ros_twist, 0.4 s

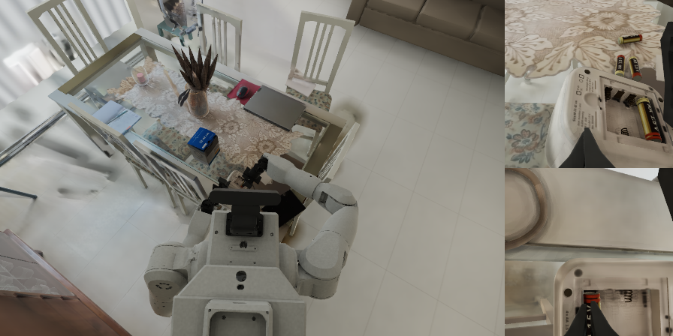R 516 26 64, -28 51 -81, 45 82 36, 3. L 516 113 79, 84 -43 -34, -46 -89 0, 0. Camera -101 -11 1387, 48 0 -88, 3 -100 2

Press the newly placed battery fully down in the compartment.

right_twist: {linear: {x: 0.028, y: 0.000, z: -0.011}, angular: {x: 0.00, y: 0.00, z: 0.00}}
right_gripper: {position: 0.004}
left_twist: {linear: {x: 0.000, y: 0.000, z: -0.002}, angular: {x: 0.00, y: 0.00, z: 0.00}}
left_gripper: {position: 0.000}
